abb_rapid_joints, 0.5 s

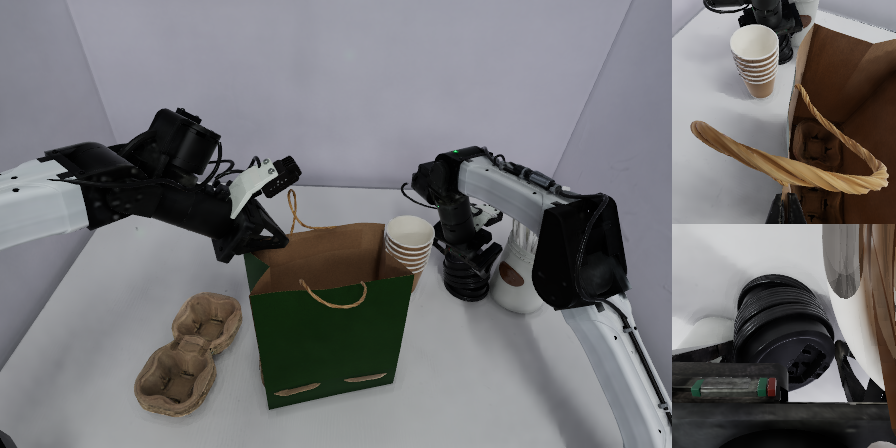R joints 24 146 134 -83 21 77, 456 -258 58, 7 -36 -93, 79 59 -17, 92. L joints -38 85 76 -34 24 18, 287 90 264, 27 -73 -63, -92 -38 4, 2. Camera -149 14 676, 75 -1 -66, 2 -100 3
T_ROB_R: MoveAbsJ [24.1,146.2,134.3,-82.7,21.0,77.1], vmax, fine, tool0;
T_ROB_R: g_MoveTo 92.0;
T_ROB_L: MoveAbsJ [-37.7,85.2,76.4,-34.4,24.0,17.7], vmax, fine, tool0;
T_ROB_L: g_MoveTo 2.4;

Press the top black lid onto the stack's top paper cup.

T_ROB_R: MoveAbsJ [24.0,143.7,131.2,-80.5,21.0,77.0], vmax, fine, tool0;
T_ROB_R: g_MoveTo 92.6;
T_ROB_L: g_MoveTo 0.9;
